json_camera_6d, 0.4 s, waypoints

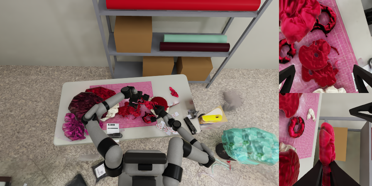R 114 104 1310, -64 -55 54, -12 -63 -77, 10. L -15 80 1268, 22 64 74, -31 76 -57, 89. Camera 1344, 0 -49 -87
{"right": {"position": [0.114, 0.104, 1.310], "rotation": [-0.761, 0.556, -0.335, -0.119, -0.627, -0.770], "gripper": 0.010}, "left": {"position": [-0.015, 0.080, 1.268], "rotation": [0.927, 0.103, -0.362, -0.307, 0.762, -0.570], "gripper": 0.089}}

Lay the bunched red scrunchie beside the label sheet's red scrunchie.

{"right": {"position": [0.258, 0.053, 1.353], "rotation": [-0.958, 0.228, -0.175, -0.048, -0.728, -0.684], "gripper": 0.003}, "left": {"position": [-0.033, 0.103, 1.296], "rotation": [0.797, 0.345, -0.495, -0.579, 0.669, -0.466], "gripper": 0.090}}
